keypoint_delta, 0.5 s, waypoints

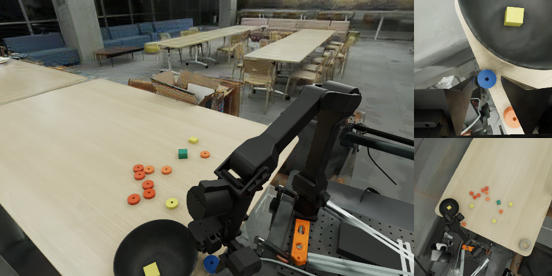R 12 492 291, -29 94 -18, -54 0 84, 49. Camera 515, 0 52 85, 100 0 0

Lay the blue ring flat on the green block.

R499507501505499495499500502
